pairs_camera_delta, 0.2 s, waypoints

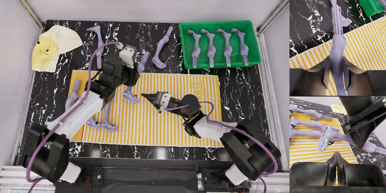R -2 -6 819, -94 -33 12, 33 -94 -3, 0. L -41 -97 859, 50 -45 74, 86 37 -35, 27. Camera 911, 1 -31 -95

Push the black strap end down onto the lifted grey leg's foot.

R: position x=-3 y=-5 z=-1 rotation rx=+0.3 ry=-0.1 rz=+0.9 | L: position x=+1 y=+4 z=-1 rotation rx=-0.6 ry=+0.4 rz=+0.2 grip=-27
